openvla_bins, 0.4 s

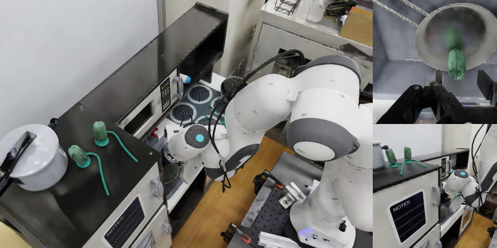R -99 144 1081, -37 32 87, -54 68 -49, 51. Camera 964, 0 -59 -81

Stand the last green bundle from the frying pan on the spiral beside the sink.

126 133 137 128 128 128 145
